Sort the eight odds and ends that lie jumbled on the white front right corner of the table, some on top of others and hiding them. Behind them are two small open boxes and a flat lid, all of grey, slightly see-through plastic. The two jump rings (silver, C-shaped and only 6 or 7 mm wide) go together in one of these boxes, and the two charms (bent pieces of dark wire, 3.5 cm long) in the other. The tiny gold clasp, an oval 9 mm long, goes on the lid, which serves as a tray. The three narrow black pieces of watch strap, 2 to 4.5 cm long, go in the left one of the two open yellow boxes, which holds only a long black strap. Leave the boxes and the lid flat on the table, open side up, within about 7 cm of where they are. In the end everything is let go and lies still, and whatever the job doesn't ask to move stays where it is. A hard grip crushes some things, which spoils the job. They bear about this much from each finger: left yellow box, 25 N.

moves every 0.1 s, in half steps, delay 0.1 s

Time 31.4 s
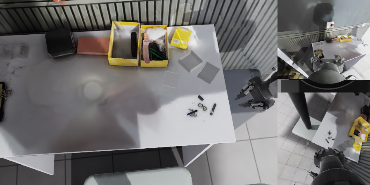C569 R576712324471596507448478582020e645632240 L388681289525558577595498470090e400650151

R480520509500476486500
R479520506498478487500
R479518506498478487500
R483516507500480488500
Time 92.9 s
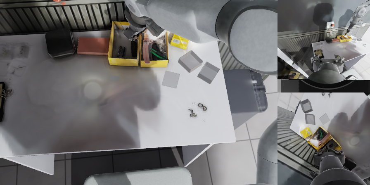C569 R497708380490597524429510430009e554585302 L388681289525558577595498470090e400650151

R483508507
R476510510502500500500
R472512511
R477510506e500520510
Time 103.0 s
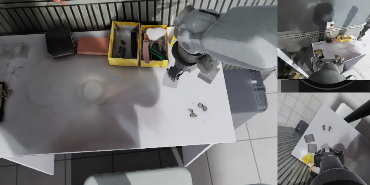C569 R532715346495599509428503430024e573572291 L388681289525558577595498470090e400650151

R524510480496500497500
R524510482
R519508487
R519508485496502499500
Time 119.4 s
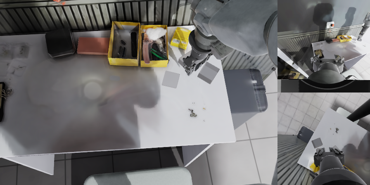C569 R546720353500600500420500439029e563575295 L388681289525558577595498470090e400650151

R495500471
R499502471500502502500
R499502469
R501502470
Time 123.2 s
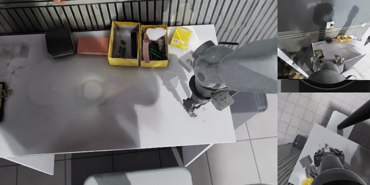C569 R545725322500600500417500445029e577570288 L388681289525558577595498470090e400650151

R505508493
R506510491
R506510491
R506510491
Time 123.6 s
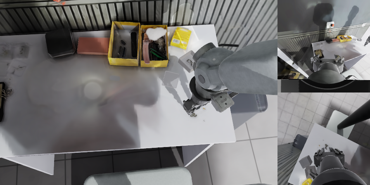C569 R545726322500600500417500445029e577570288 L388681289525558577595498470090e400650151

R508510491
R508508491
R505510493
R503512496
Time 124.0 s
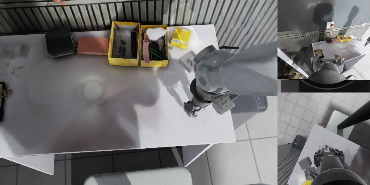C569 R545727321500600500417500445029e577571289 L388681289525558577595498470090e400650151

R503512494e511512508
R503510496e511510506
R501506496
hold
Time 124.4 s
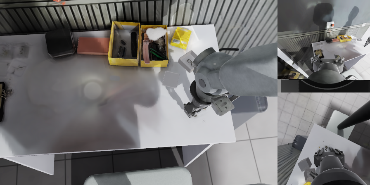C569 R546729320500600500416500445029e578572290 L388681289525558577595498470090e400650151

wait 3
R500502498498500500494
R500502498498500500494
R500502498500500500488
R499502496500500500488
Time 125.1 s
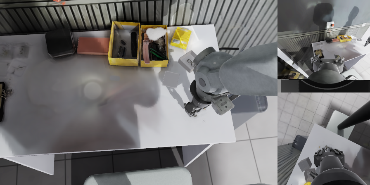C569 R546729321500600500416500445024e579573290 L388681289525558577595498470090e400650151

R499502496498500500488
R499502496498500500489
R499500496500500500494
R499500496500500500494
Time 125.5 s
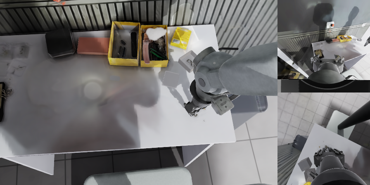C569 R546729321500600500417500445020e578573290 L388681289525558577595498470090e400650151

R499500496498500500494
R499500496498500500504
R500494498
R500486498
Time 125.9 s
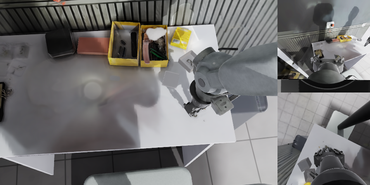C569 R546729320500600500417500445020e578572290 L388681289525558577595498470090e400650151

R500476500
R501470508
R501480508
R501490508
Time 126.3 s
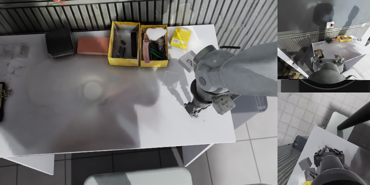C569 R546726319501600499417500445020e579570288 L388681289525558577595498470090e400650151

R501494504
R501494506
R501496506
R501496506
R501496506
R499498504
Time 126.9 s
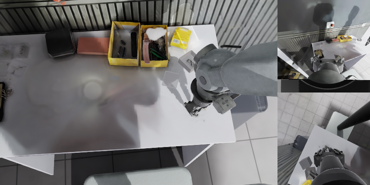C569 R546725320500600499417500445020e579570287 L388681289525558577595498470090e400650151

hold
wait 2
R500498512
R502494523500498500500
R501494529
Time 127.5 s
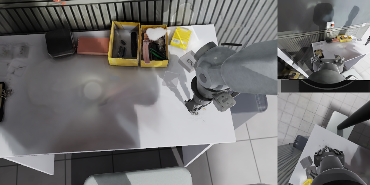C569 R546724322501600500417500445020e579570287 L388681289525558577595498470090e400650151

R501496529500496502500
R501496529
R501496529500498500500e485500505
R499498518e479496504
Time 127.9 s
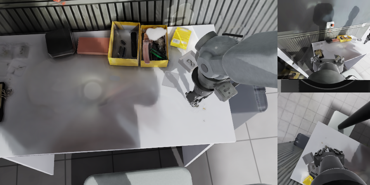C569 R546723327499600500418499443020e579571288 L388681289525558577595498470090e400650151

R505498519
R504498523500496498500
R503496529
R499496526500496500500
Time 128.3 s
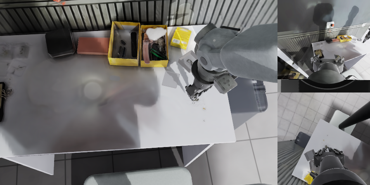C569 R547722332500600500419500442020e577571289 L388681289525558577595498470090e400650151

R501496529
R501496529500496500500e479502506
R501496529e474500508
R506496525
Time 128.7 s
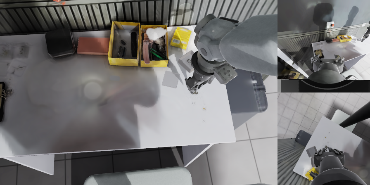C569 R546720338499600500420499440020e575572290 L388681289525558577595498470090e400650151

R504498523500496498500
R504498525
R501498527500496500500
R501498529e478506510
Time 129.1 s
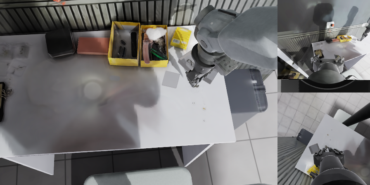C569 R547719343500600500422500438020e573573291 L388681289525558577595498470090e400650151

R499498528498496500500e474504510
R505498527
R503500527500498500500
R503500527500496500500
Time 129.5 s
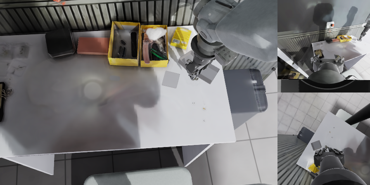C569 R547718349500600500423500436020e570574293 L388681289525558577595498470090e400650151

R503500529e480510511
R501502529500498500500e476510512
R505502529500496498500
R504502525
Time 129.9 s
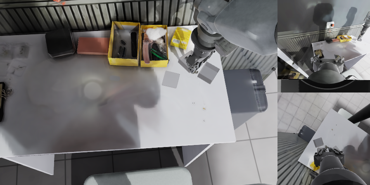C569 R547718355499600500424499434020e568576295 L388681289525558577595498470090e400650151

R504502525500496498500
R503504527
R501504527
R500504524500496500500
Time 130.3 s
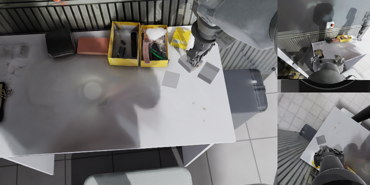C569 R548717360500600500426500433020e566578297 L388681289525558577595498470090e400650151

R499504516e480508509
R500508512e478510508
R504512513
R502514513498498500500
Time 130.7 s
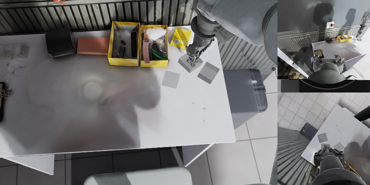C569 R548718364500600500427500432020e564580299 L388681289525558577595498470090e400650151

R502514513
R503510507
R502512500500498498500
R502514498
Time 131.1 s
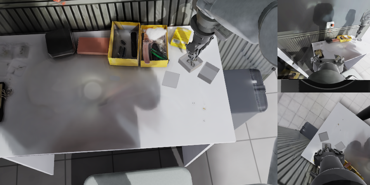C569 R548720366500600500427500431020e563583301 L388681289525558577595498470090e400650151

R500516498
R500516498
R500514500
R500512500
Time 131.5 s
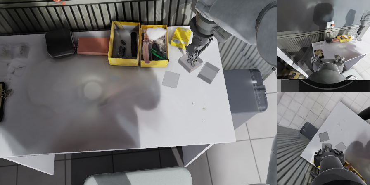C569 R548722366500600500428500431020e563584301 L388681289525558577595498470090e400650151

R500512502
R500510502
R500510500
R498512500
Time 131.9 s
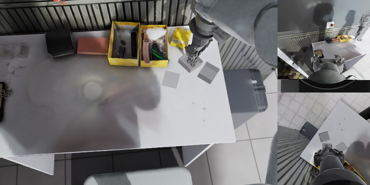C569 R548723367500600500428500431020e563585302 L388681289525558577595498470090e400650151

R498514498
R498514498
R498512498
R498512498
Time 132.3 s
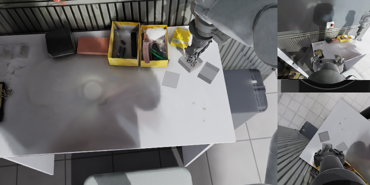C569 R548725367500600500428500431020e563586303 L388681289525558577595498470090e400650151

R498508500
R498506500
hold
hold
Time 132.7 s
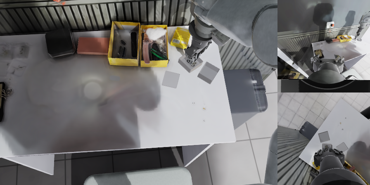C569 R548726366500600500428500431020e563587303 L388681289525558577595498470090e400650151

hold
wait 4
R500500500500498500514
R500500500500498500507
hold
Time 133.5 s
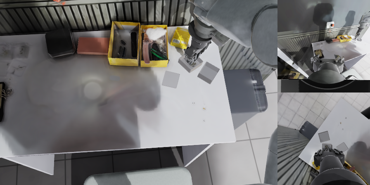C569 R548727367500600500428500430025e563587303 L388681289525558577595498470090e400650151

hold
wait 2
R502488500
R502476498
R502474500
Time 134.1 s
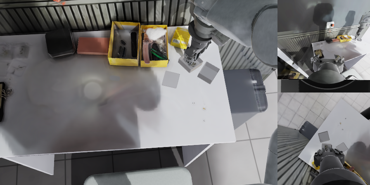C569 R548726366500600500429500430027e563586303 L388681289525558577595498470090e400650151

R503476494
R507474485
R506478487
R509484485500498500500
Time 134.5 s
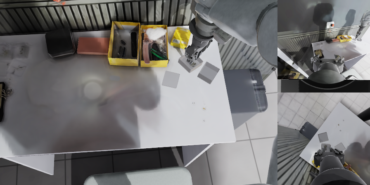C569 R547721365500600500429500430027e563583300 L388681289525558577595498470090e400650151

R510490477
R508492479500498500500
R508494479
R510496475500496500500
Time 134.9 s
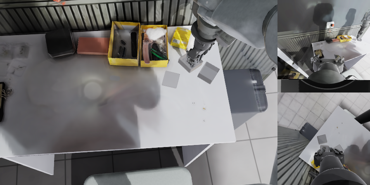C569 R548720361500600500430500428027e564579298 L388681289525558577595498470090e400650151

R509496471
R509496471500498500500
R508496475
R508498475500498500500
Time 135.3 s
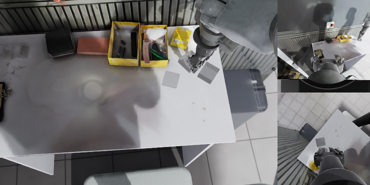C569 R549719355500600499432500427027e566577296 L388681289525558577595498470090e400650151

R509498473502496500500
R511500471
R509500473500498500500
R508500475500498500500
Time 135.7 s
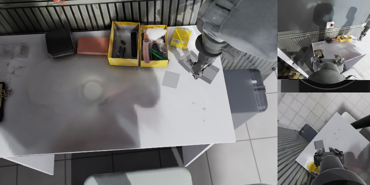C569 R550720350500600500434500425027e568574293 L388681289525558577595498470090e400650151

R508502475500496500500e524492490
R509502471e526494490
R504502474500498500500
R504502476
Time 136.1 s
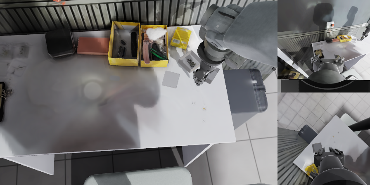C569 R552721344500600500436500423027e571573292 L388681289525558577595498470090e400650151

R504504474500496500500
R507506471
R509506471500498500500
R509506473500498500500
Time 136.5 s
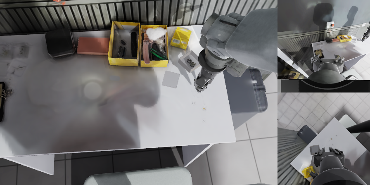C569 R552722339500600500438500422027e572571290 L388681289525558577595498470090e400650151

R508504477500496500500e522498492
R507504481e521498494
R503504482
R503502484
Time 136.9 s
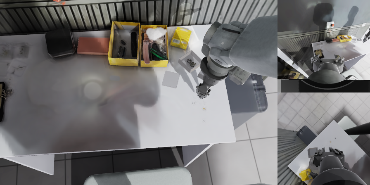C569 R554723335500600499440500420027e575571289 L388681289525558577595498470090e400650151

R503502484502498500500
R504502487
R504502487
R506502489500498500500
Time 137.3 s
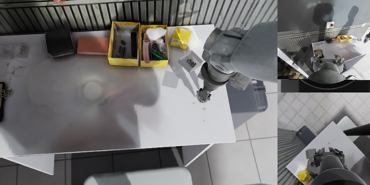C569 R554724332500600500441500420027e576570288 L388681289525558577595498470090e400650151

R504502490
R504500490
R504500490
R505500493
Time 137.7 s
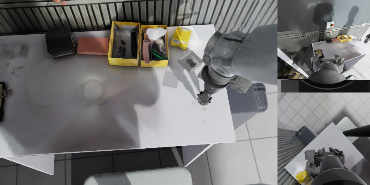C569 R554725330500600500442500419027e576570288 L388681289525558577595498470090e400650151

R503502492
R503500494
R503500492500498500500e515502497
R505500493e515502497
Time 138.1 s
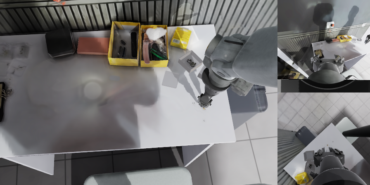C569 R555725328500600500442500419027e577570288 L388681289525558577595498470090e400650151

R501502492
R501502492
R501500492
R503500492
